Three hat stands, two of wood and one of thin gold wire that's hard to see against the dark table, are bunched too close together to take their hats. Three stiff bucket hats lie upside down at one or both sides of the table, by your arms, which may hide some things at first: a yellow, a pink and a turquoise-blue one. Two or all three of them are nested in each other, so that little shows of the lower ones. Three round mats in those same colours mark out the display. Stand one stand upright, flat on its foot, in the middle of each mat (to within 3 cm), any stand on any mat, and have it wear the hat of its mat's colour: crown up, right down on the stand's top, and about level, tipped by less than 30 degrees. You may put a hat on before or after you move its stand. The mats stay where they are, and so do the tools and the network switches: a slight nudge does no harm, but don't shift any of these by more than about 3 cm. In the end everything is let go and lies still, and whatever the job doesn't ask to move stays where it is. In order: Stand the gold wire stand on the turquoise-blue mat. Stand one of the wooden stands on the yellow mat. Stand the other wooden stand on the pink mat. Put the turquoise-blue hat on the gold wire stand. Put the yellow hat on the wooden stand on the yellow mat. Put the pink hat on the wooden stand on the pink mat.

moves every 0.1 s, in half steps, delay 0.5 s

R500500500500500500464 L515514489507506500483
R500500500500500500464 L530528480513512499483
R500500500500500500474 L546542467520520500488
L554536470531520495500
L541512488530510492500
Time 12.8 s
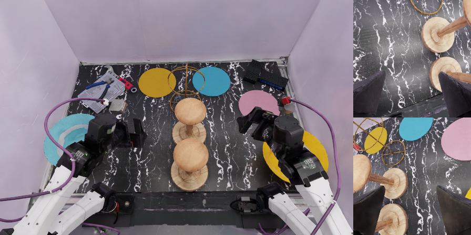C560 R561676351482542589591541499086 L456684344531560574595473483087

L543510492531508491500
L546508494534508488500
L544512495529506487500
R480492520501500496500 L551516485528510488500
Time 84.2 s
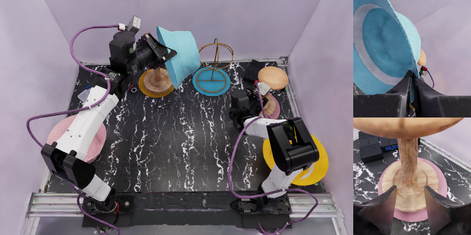C560 R587711396569524568570501429045 L493637396560520578554419479001

R496498482484496501500 L556418526525512449500
R492494467474492501500 L546426521523510452500
R489482457470490503500 L540428519523508455500
R486474448468490504500 L537432517523508455500
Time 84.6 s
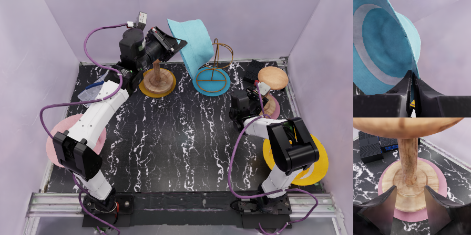C560 R587711396569524568570501429045 L502633403563506577537410477001

R486478441463490503500 L535436516523508455500
R489490430456490503500 L534450518520508455500
R490496421450490501500 L533458519519508457500
R492496413446490503500 L533470519517508456500
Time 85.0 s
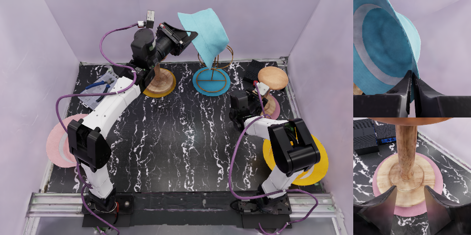C560 R586712393568530567572494430045 L510630410565492576519405474001

R490492409446490503500 L530476520516508457500
R490490399443490503500 L530486520516508457500
R490490391442490502500 L527490520516506457500
R492490385439490502500 L523498519516506457500
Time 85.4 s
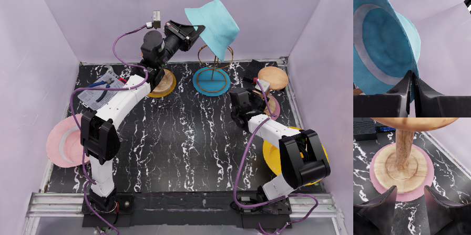C560 R584708387564541565575484436045 L517629416563480575503404472001

R494490379439492502500 L521506518516506457500
R495492375439492502500 L515512516515506459500
R494492372437494501500 L512516514513506458500
R496494376440494501500 L506524512512506459500
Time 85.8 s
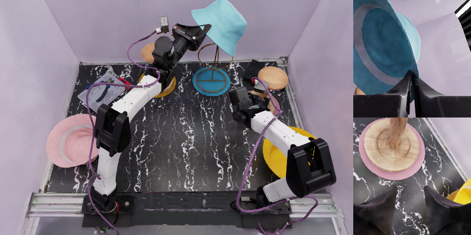C560 R581705377559557557580471447045 L523635424559471575488405473001

R498492387446496503500 L501522508513506462500
R501494400454498501500 L498518503514504468500
R504494426467500501500 L493494492515504476500
R504492441476502500500 L491484486515504479500
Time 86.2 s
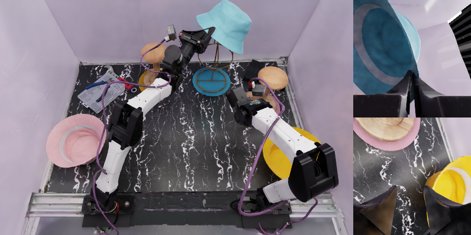C560 R578704364555572543583460462045 L528644431553463576474407474001

R503490452480502500500 L490476483516506482500
R502490457483502500500 L490478483516506482500
R504490461486502499500 L493490485516506485500
R504492464487502498500 L495498489514506488500
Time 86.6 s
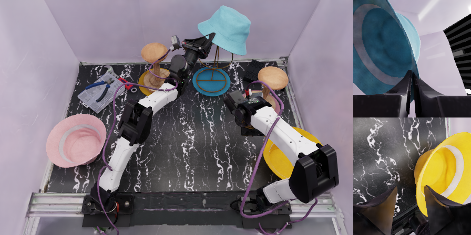C560 R577704351552581527585453476045 L530656437547459578462411476001

R504492468488502499500 L497498488513506489500
R504490471490502497500 L495492486511506491500
R506490472491502499500 L493486485513504489500
R506490472491502499500 L493484485513504489500
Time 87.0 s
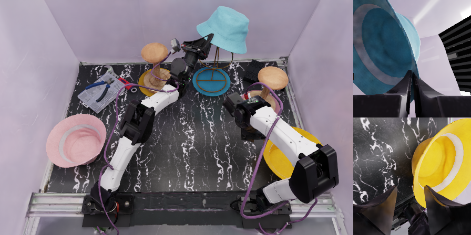C560 R576703346551583520586452481045 L528657438544456578457413475001

R506492475491502499500 L493484485514504491500
R505492479494504498500 L496486485512506494500
R506492482 L496480482514506495500
R506490485 L497474480514506495500
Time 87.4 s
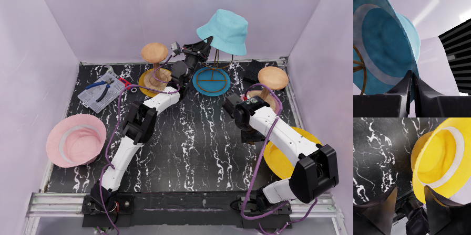C560 R576703343551584516586451484045 L529661439543456579455414476001

R508492486 L497474480514506495500
R508492486 L497474480514506495500
R507492488 L496476482514506495500
R504494491 L499482484511506498500
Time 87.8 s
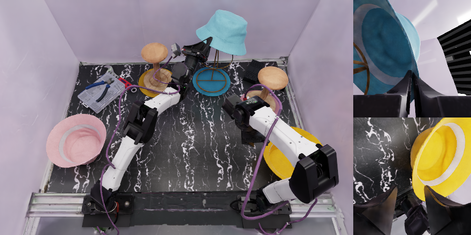C560 R576703342551585514586451485045 L528663440541455579453415476001

R504494495 L501490488507504500500
R501496498 L505498494
L504504498
L503506502
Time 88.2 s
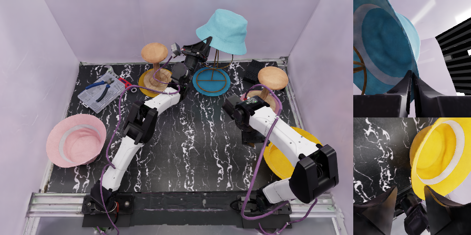C560 R576703341551585513586451485045 L528661439541453578452416475001

L502508504
L499506504
L499506504
L499506504
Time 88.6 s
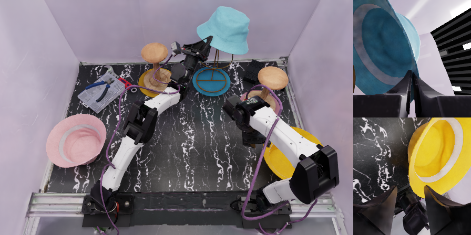C560 R576702340552585512585450484045 L528659437542448575450418472001

L502506504
L502506504
L500506503
L500530507
L500554510
L501578516
L501598516
L492588507
L482560494
L470526480509500494500
L463516473510500493500
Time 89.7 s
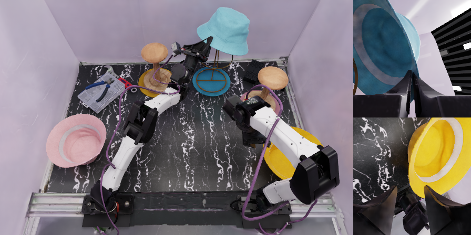C560 R576702340552585512585450484045 L528661437543449575450418472001

L462518475510500493500
L463508476510500493500
L471506479509500494500
L480498483506502495500
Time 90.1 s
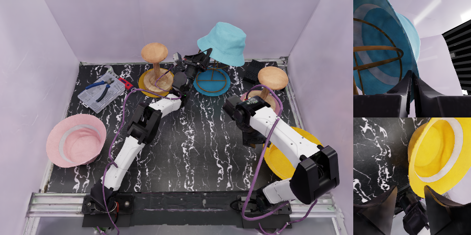C560 R576702340552585512585450484045 L530678439544454577453415477001

L483498485505502496500
L487500488
L487506488
L487508491
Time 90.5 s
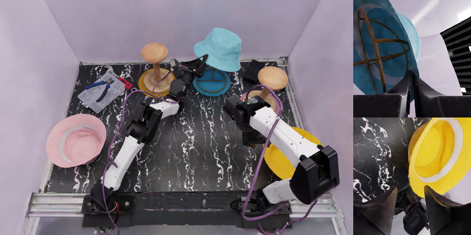C560 R576702340552585512585450484045 L526684437543452576452416474001

L487512491
L487516491
L488516493
L489514495
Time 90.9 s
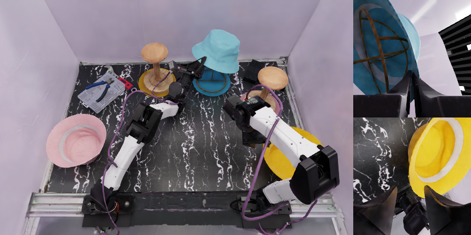C560 R576702340551585512585450484045 L524685435542450576451417473001

L491514496
L490514497
L490514497
L490514497
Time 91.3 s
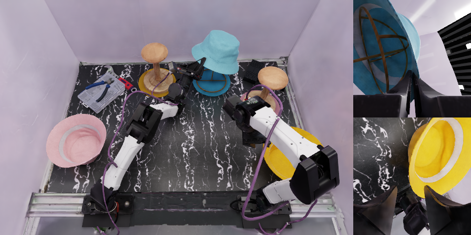C560 R576702340552585512585450484045 L524686435542449575451418472001

L491512499
L493508500
L498504499
hold
hold
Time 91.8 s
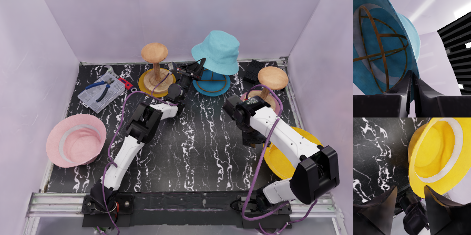C560 R576702340552585512585450484045 L523686434542449575450418472001

hold
hold
hold
hold
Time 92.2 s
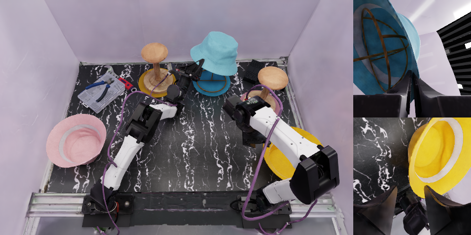C560 R576702340552585512585450484045 L522687434542449575450418472001

hold
L500504500496500505520
L497510498494500508520
L495514496491500513517
L495504496488500516500
L494482498490498517500
L497476500487498521500
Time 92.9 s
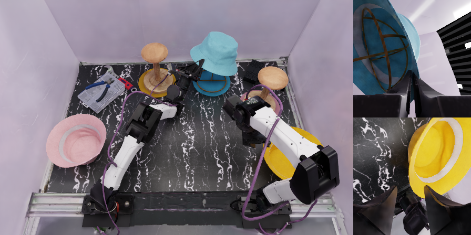C560 R576702340552585512585450484045 L522687434542449575450418472002

L498470503489498522500
L498470503488498523500
L496478505490498525500
L496484505488498526500
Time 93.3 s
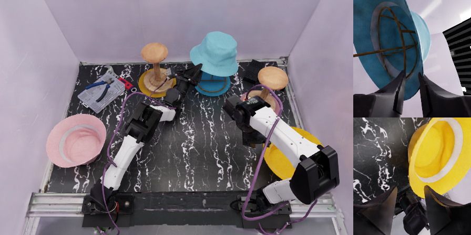C560 R576702340552585512585450484045 L521695432545455577453414478020

L496494505488498526500
L496504505487498525500
L498512506489498522500
L500516507491498519500
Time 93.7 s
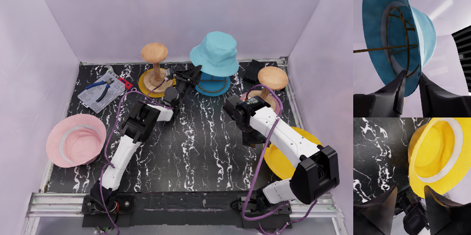C560 R576702340552585512585450484045 L520696431548464580460410484020

L501512508494498515500
L500506510495498514500
L492502501493498512500
L484502495492498514500
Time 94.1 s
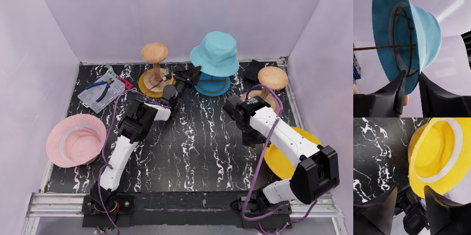C560 R576702340552585512585450484045 L520697431551472581466406489020

R512522497 L473500486491496516500
R522538496 L467480484494496515500
R528548493 L469456485499496512500
R531548491 L473442486504498508500
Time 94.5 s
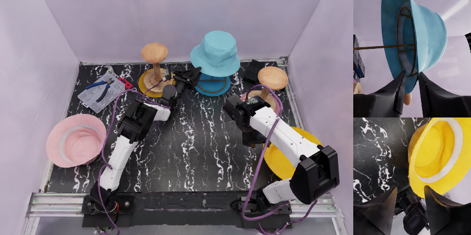C560 R576702340552585512585450484045 L520699431552474581469406490020

R528538496 L477442488507498508500
R524534498 L479452487504498508500
R521528498 L481458489504498508500
R518526499 L481456491505498506500
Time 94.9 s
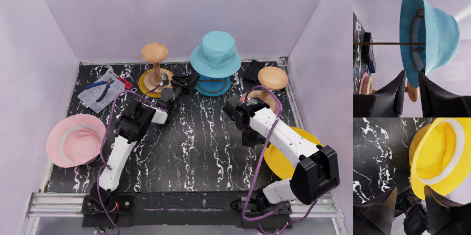C560 R577705340552585512585450485045 L516706428553484583474403498020

R518524496 L483452493505498506500
R518522496 L485452494506498505500
R518522493 L483452493506498505500
R518520493 L488452493506498505500
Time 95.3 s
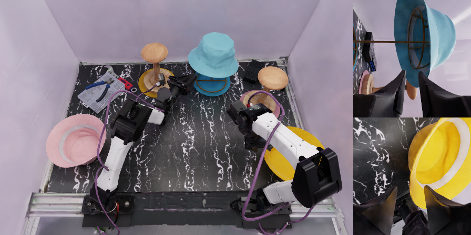C560 R580710339552585512585450485045 L513704426553486584476403499020

R515516493 L489454495506498505500
R512510494 L491454499506498505500
R509508494 L493454500508498503500
R509506491 L494456501508498503500
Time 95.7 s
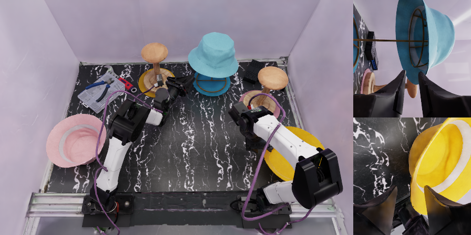C560 R582713339551585513586450485045 L512704424553488584478403500020

R510506490 L494456501508498503500
R510506490 L494460501508498503500
R509506491 L494472501
R506504495 L497492500
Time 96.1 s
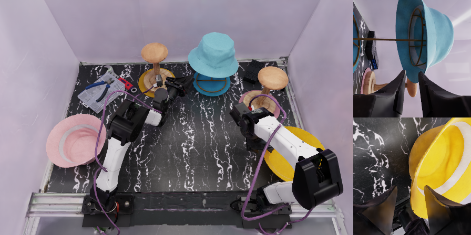C560 R582714340551585513586451485045 L511704424553488584478402500020

L502512501
L502520501495502504500
L503516500
L503512500
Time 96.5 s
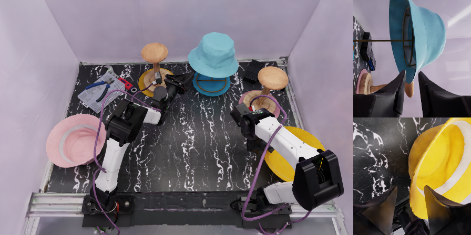C560 R583715339551585513586451485045 L510698424553485584478402496020

L500508500
L499506502
L499506502
L499506502
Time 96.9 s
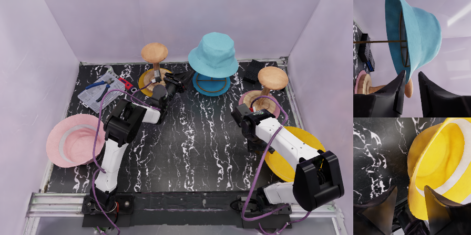C560 R584715339551585513585451484045 L510697424553486583480402496020

L500504500
L500504500
L502504501
L500504500
L500504500
L500504500
L500504500
R500500500500498500460 L500504500
R500500500500498500460 L500504500
R500500500500500500468
R494502501
R492504501 L500504500
